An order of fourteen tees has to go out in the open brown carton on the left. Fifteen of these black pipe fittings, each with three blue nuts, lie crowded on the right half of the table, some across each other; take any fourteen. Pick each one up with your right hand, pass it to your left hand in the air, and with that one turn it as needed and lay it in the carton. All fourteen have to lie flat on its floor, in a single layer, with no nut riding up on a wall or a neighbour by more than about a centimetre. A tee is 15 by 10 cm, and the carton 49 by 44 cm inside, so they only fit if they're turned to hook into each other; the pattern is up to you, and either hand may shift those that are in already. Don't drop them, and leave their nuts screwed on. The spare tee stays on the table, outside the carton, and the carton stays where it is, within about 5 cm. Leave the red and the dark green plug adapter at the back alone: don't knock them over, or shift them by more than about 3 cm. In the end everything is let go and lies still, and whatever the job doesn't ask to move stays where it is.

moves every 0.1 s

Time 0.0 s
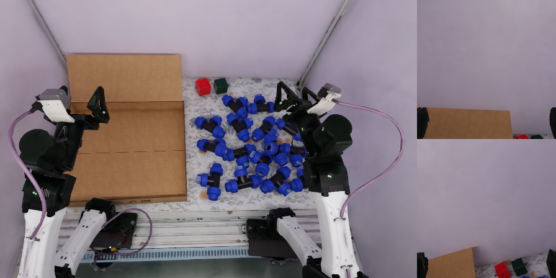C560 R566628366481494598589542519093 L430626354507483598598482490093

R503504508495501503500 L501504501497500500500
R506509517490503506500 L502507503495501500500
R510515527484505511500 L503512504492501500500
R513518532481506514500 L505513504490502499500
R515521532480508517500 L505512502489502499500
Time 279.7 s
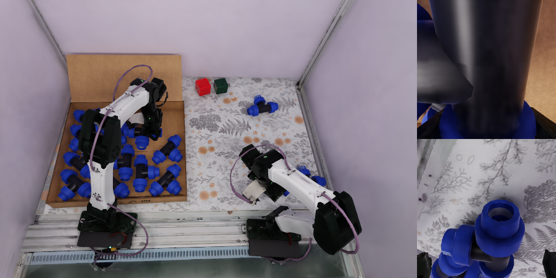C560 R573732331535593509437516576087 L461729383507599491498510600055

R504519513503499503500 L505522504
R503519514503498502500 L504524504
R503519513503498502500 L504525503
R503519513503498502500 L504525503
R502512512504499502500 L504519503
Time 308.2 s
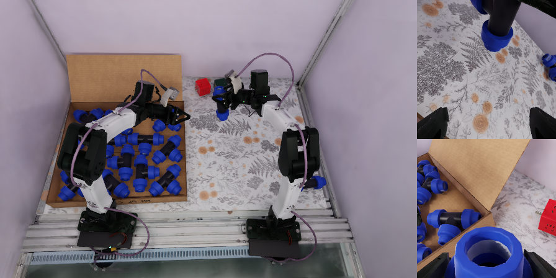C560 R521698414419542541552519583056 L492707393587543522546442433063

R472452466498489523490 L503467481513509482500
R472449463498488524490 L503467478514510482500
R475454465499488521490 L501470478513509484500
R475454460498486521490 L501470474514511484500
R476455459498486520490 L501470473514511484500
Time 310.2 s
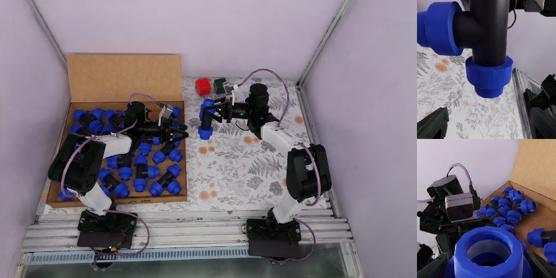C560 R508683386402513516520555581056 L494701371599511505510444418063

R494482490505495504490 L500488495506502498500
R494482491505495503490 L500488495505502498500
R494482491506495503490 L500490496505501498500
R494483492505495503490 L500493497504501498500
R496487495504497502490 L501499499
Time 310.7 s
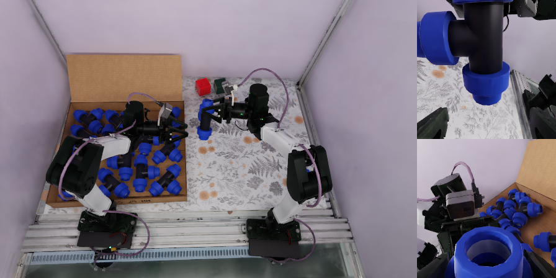C560 R507680384401510512516553583056 L494697370600508504507449415063

R498492499503498502490 L501501500
R500495502 L500502501
R500497503 L500503501
R500499503 L500504501
R500500504 L500504501
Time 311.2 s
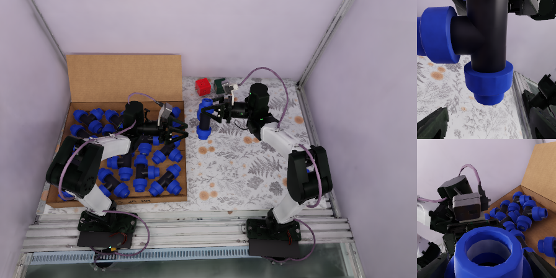C560 R507678383401508511513552585056 L495697370600508503507449414063

R500500503 L500503501
R500501503 L500503501
R500503503 L500503501
R501504502 L500503501
R501504502 L500503501
R501503502 L500503501
R500504502 L500503501
R500504502 L500502501
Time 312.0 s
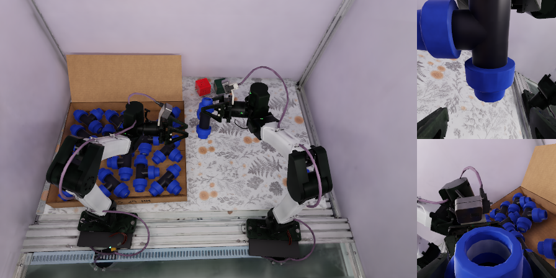C560 R507678383401508511513551585056 L495697370600508503507449414063

R501503502
R501503502
R500503502
R500503502 L506498500500500501530
R500503502 L513496500501501502530
R500503501 L522497500501501502521
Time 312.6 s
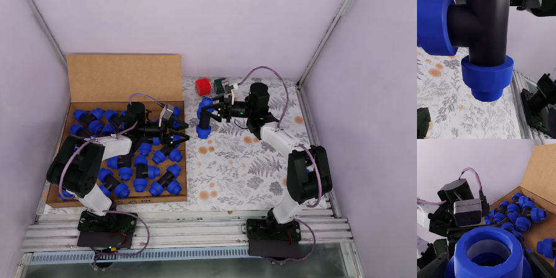C560 R507678383401508511514551585056 L495698369600509502507447415091

L528496503
L529495507503499501500
L525495509503498500500
L521493510503497499500
L514490510504497499500
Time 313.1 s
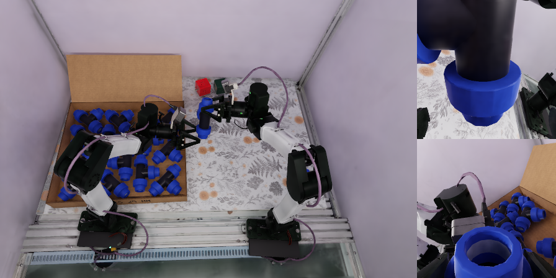C560 R507678384401508512514551585056 L506701368599512499506446416092

L512488510504497498500
L511486510505497498500
L512487509505498498500
L513488508505498498500
L513488508505498498500
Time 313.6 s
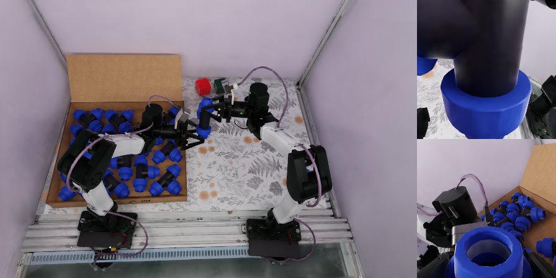C560 R507678384401508512514551585056 L509701368599513500507446416092

L513488508505498497500
L510487508505498497500
L507486508505498497500
L505485508505498497500
L504484508505499497500
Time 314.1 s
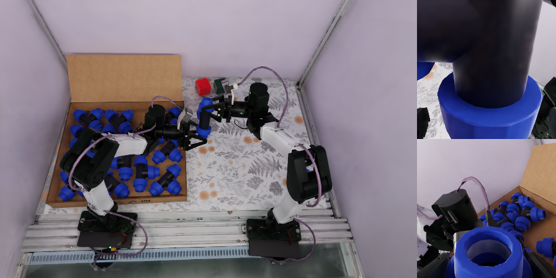C560 R507678384401508512514551585056 L511702368599513501508446416092

L504484507505499497500
L504485507505499497500
L503488505504499498500
L502493503503499499500
L501496501
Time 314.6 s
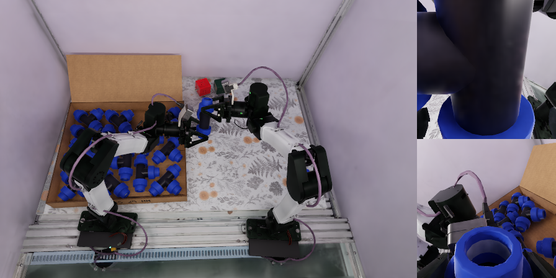C560 R507678384401508512514551585056 L512699370599511502508449414092

hold
hold
hold
hold
L499499499500501500460
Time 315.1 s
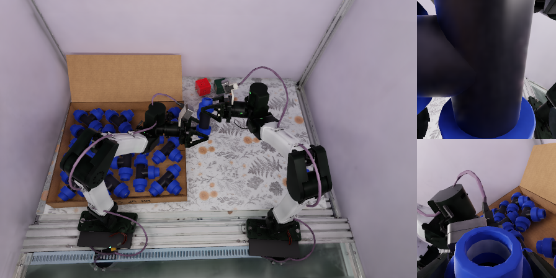C560 R507678384401508512514551585056 L512699370599511503508449414086

L499499499500501500460
L499499499500501500460
L499499499500501500485
L499499499500501500486
L499499499500501500486
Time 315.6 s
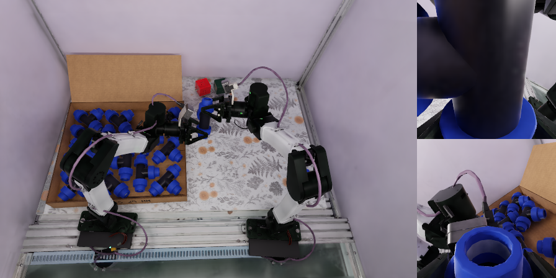C560 R507678384401508511514552584056 L512699370599511503508449414055

hold
hold
hold
L500499498
L500499498
L500499498
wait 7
R500500500500500500539
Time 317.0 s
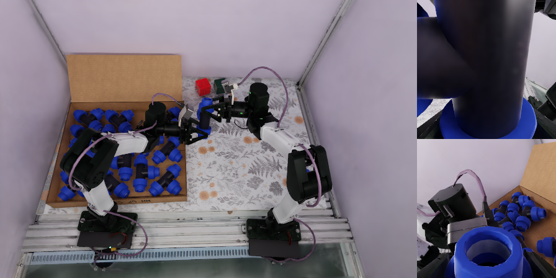C560 R507679384401508511514552584056 L512699370599511503508449414055

R500500500500500500539
R500500500500500500531
L500498503502498499490
L500497504502497499490
L500497504502497499490
L500497504502497499490
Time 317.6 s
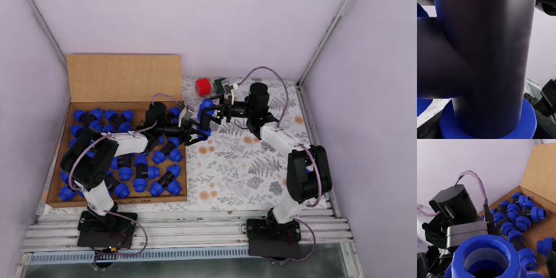C560 R507678384401508511514552584092 L512699369599511500506448415055

R515499499 L487499506502497499490
R529498497 L473500507502497499490
R540499503499504499500 L469503518500494502490
R547499508499508498500 L470506528499492505490
R540498508499509498500 L479508531497492507490
